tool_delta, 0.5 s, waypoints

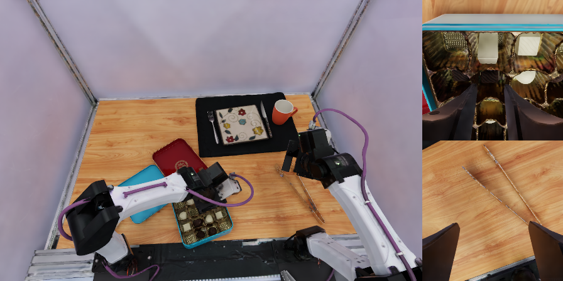R 310 690 343, 21 80 56, 95 -3 -31, 84. L -12 816 259, 30 95 11, 35 0 -94, 33. Camera 874, 1 83 55, 100 -1 0

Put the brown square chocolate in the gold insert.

R500500500500500500500 L516491463507500485499
